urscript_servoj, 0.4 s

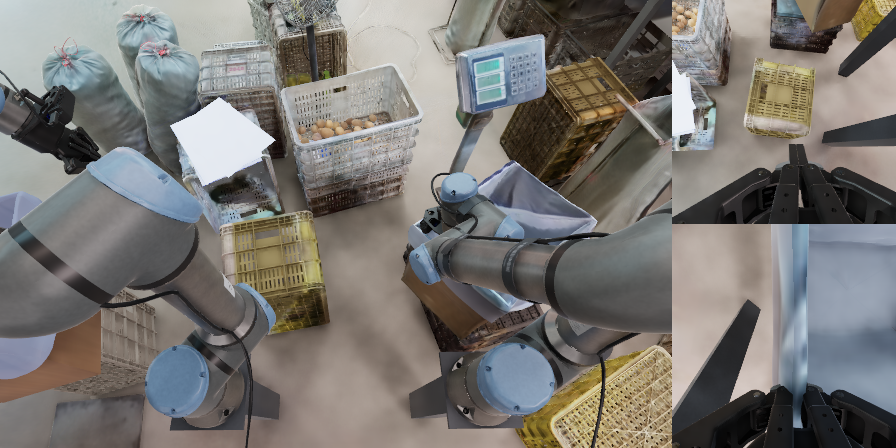R joints -61 -95 -143 -49 87 -13, 300 -309 751, -23 -20 -95, 67 -75 0, 5. L joints -38 -95 -91 -106 73 125, 426 510 1053, 1 -45 -89, -94 -30 14, 1. Camera -81 3 1733, 47 1 -88, -1 -100 -2
servoj([-1.0639, -1.6620, -2.4953, -0.8612, 1.5109, -0.2225]) # right
rq_move(239) # right
servoj([-0.6681, -1.6503, -1.5942, -1.8433, 1.2762, 2.1789]) # left
rq_move(251) # left

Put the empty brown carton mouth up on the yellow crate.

servoj([-0.9730, -1.5839, -2.5426, -0.8938, 1.5160, -0.2072]) # right
rq_move(255) # right
